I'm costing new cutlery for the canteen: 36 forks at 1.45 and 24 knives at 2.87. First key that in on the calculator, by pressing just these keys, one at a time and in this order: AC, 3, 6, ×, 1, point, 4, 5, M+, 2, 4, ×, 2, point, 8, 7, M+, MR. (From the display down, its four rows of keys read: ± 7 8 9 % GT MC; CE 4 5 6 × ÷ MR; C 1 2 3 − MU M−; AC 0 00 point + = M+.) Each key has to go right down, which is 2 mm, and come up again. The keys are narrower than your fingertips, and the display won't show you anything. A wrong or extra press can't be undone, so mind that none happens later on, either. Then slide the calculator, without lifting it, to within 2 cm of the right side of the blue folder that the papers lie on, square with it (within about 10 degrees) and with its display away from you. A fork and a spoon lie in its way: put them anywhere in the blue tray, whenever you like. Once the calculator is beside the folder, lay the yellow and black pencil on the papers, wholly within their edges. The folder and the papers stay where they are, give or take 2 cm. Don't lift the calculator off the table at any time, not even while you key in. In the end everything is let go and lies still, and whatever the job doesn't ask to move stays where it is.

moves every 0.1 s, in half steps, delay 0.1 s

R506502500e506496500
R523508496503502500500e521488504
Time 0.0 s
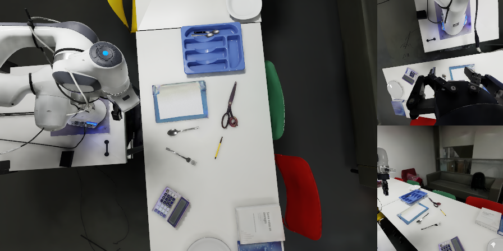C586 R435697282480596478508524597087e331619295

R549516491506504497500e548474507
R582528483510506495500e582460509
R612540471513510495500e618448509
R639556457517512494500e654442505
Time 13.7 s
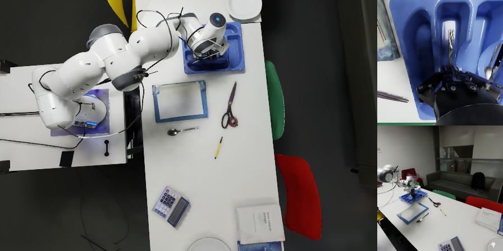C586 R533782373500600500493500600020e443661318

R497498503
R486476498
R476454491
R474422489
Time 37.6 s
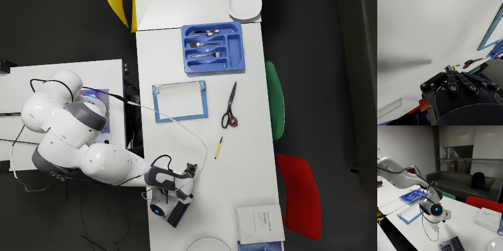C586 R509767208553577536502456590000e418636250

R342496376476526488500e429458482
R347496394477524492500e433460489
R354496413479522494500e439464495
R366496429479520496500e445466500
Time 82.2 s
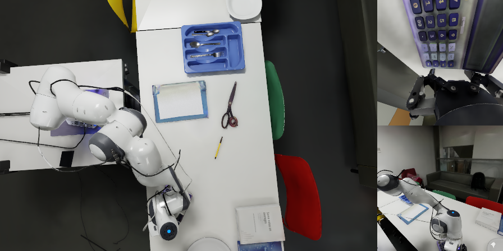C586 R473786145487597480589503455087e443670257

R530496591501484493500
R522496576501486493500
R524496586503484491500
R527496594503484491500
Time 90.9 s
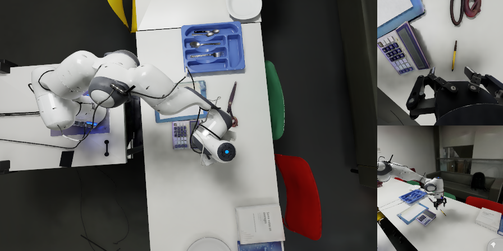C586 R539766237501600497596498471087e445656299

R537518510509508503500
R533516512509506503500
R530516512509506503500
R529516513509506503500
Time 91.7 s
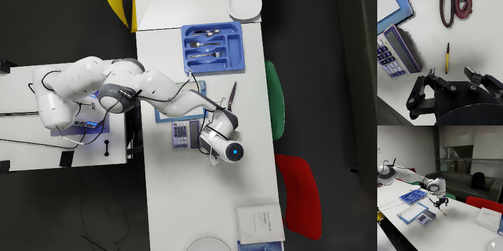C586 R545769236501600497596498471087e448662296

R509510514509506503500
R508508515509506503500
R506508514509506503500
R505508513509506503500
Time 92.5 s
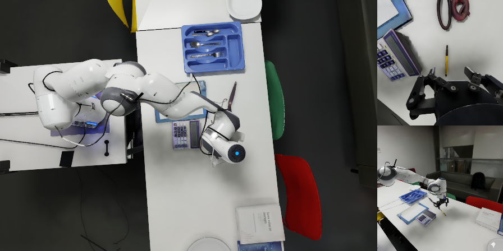C586 R547770238500600500595500468087e449664294

hold
hold
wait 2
R501518499500500500460
R503540497500500500460
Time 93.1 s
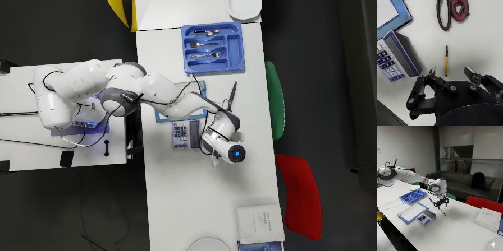C586 R547770238500600501595500468085e449665294

R503558494499500501460
R505568491497500500463
R508554488497500497473
R511542488496500496483
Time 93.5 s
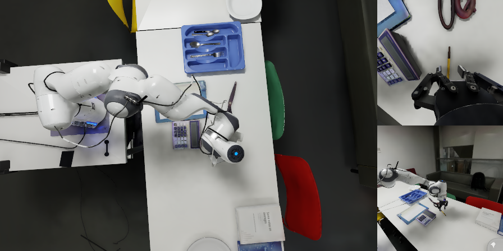C586 R546779239498600502595503468044e450669293

R512532490496500496493
R511524491
R513520493
R511520491
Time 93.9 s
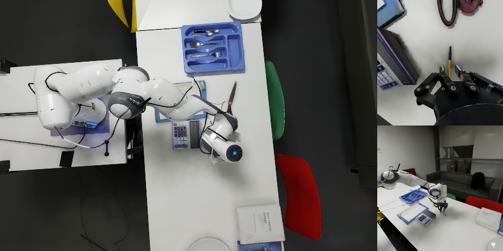C586 R546783238498600501595502468037e451672293

R511518491
R510518490
R500500500500500500500
hold
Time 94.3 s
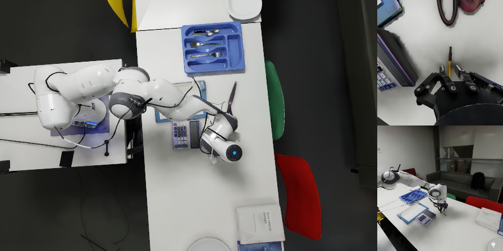C586 R546784238498600501595502468037e451673293

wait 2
R500500500500500500463
R500500500500500500463
R500500500500500500466
R497502500500500500476
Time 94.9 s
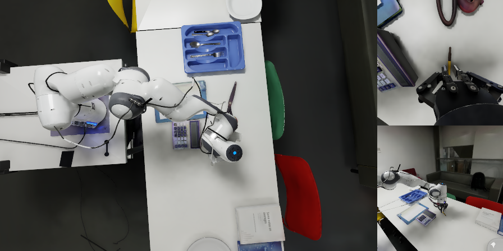C586 R546783239498600501595502468014e451673293

R496502499500500500486
R496502499500500500492
R496502499500500500492
R496502499500500500492
R496502499
R496502499
R496502499
R496502499
R496502499
R496502499
R496502499
R496502499
R496502499
R496502499
R496502499
R496502499
R496472499
R494442500
R482408519500498500492
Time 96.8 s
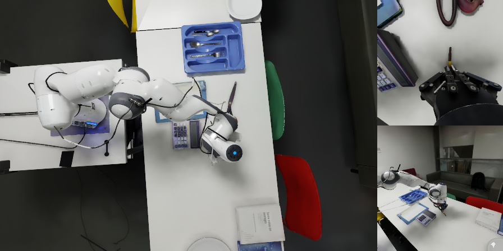C586 R546783238498600502594502467008e451671293

R470378538500494500492
R451382561499478501492
R436400577500464503492
R437432570500464503492
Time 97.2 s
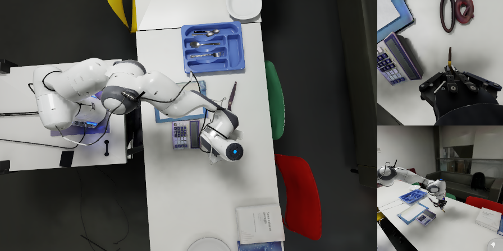C586 R544770244499600502596501473008e448662298

R433454566499460501492
R433466560496454499492
R432472557496448499492
R434474561494444497492
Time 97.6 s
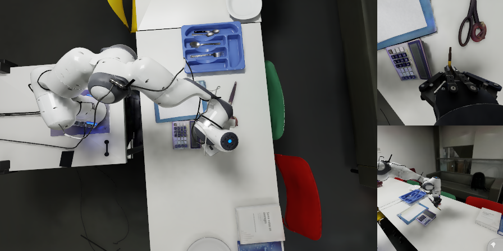C586 R535767254497600503600503493008e442652305

R437472561496442496492
R440472561497440494492
R442470561498440496492
R444470560500442494492
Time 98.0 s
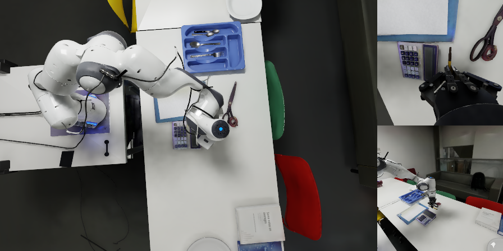C586 R527768263497600501598503520008e436644310

R447470560500442494492
R447470560500442494492
R447470560500442494492
R447470562500442494492
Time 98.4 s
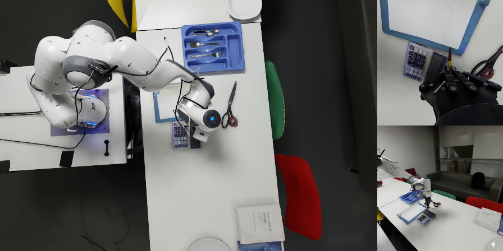C586 R519767273497600501589502546008e430637313

R445470564500442494492
R444470568498442493492
R441472571498446493492
R440472573500450492492
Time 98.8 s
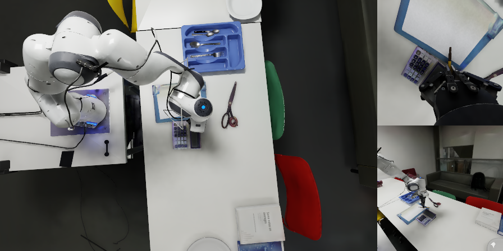C586 R510767283497600500573502568008e424631314

R448472561501460493492
R450474560501472493492
R450476560500484494492
R450478560500490494492
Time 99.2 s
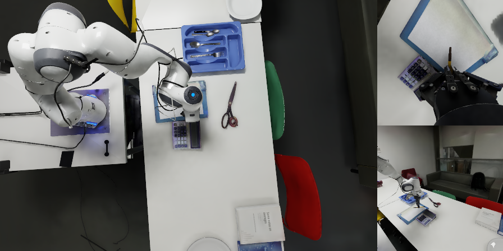C586 R501767294497600500562501579008e417626315

R450490565500494494492
R451500564498498493492
R461504554498500493492
R477518536498502493492
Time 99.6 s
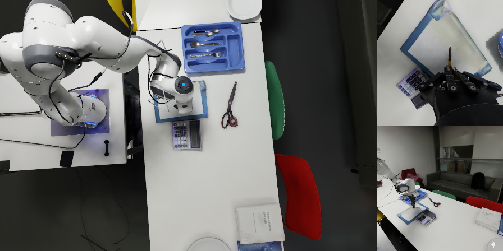C586 R492770304497600500559502581008e412624316

R491530522500502494492
R504528507501504493492
R515528495498504493492
R522522488498502493492
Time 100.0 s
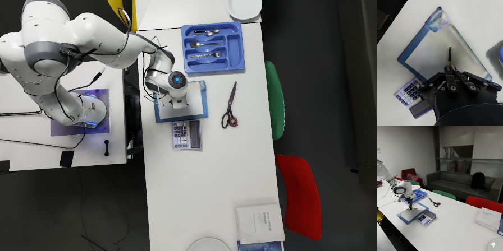C586 R488775309497600501560501580008e412624318

R526518486498500493492
R528508488500498494518
R529500489500498494518
R531496491500498494518
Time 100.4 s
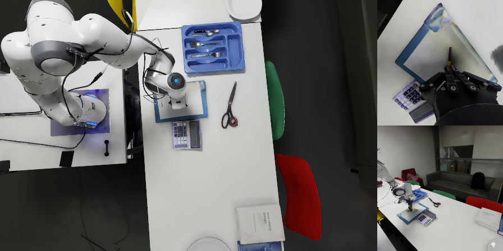C586 R487778308497600500560502580018e414626319

R534494493500498494509
R532494495500498494500
R532494495500500494500
R528494493
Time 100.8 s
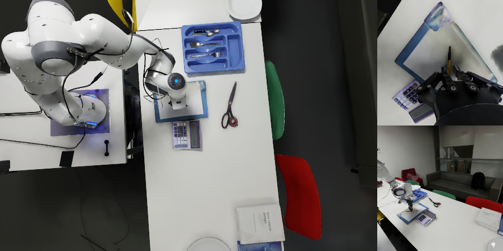C586 R489777308498600500560501580026e414626319

R520498494
R510500495
R503502497
hold
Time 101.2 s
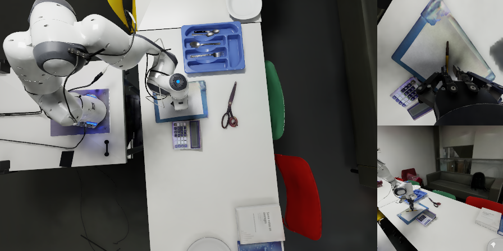C586 R491777307499600500560500580026e415626319

R497476500
R496450502
R494414500
R489384506
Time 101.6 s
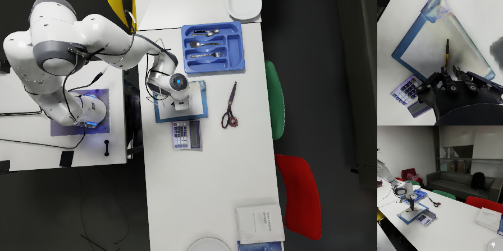C586 R493774306501600499559501580026e413625318

R479366511503502503540
R469362515506504503540
R461400515507504504540
R455440513507504507540
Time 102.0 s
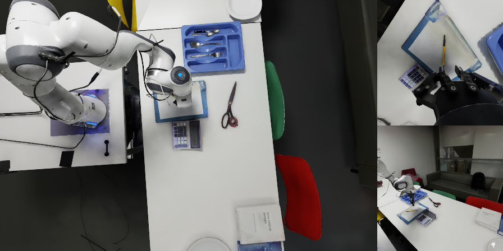C586 R496756306503600498559500581048e405618313

R455474510504504507539
R461492504502504507530
R465498505500504506520
R470496505500504506511
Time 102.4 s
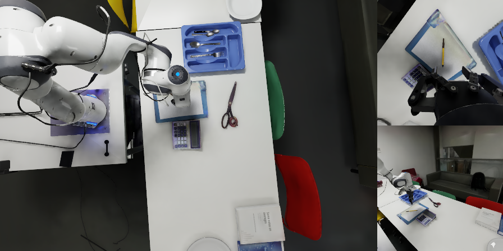C586 R494754306502600500559499581086e401615308

R476494505
R485492505
R492492503
R497494500
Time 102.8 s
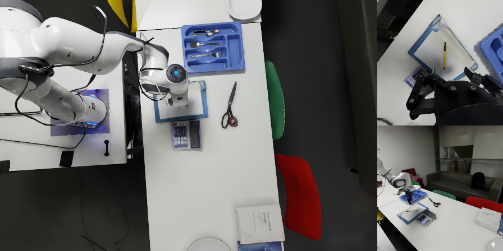C586 R491753307500600500560500580087e400614307

hold
hold
hold
R503504500
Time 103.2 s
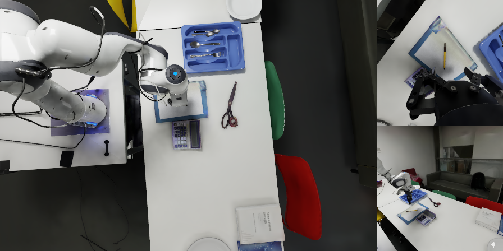C586 R490753307500600500560500580087e399614305

R503504500
R503504500
R503504500
R503504500
R503504500
R503504500
R504504498
R504502498
R503502500
R504500501
R506498500
R506498500
R506498500
hold
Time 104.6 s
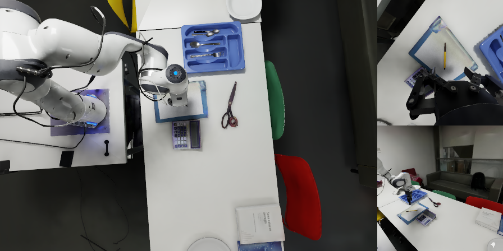C586 R491753307500600500560500580087e399614306

hold
hold
hold
hold
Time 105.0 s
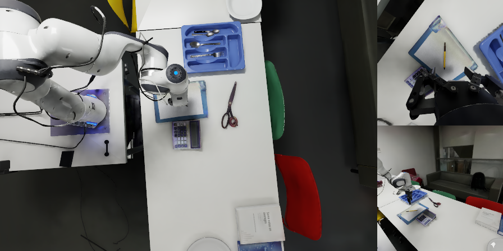C586 R491753307500600500560500580087e399614306

hold
hold
hold
hold
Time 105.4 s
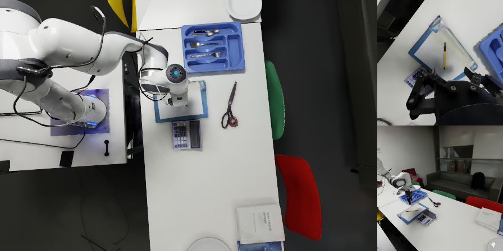C586 R491753307500600500560500580087e399614306

hold
hold
hold
hold
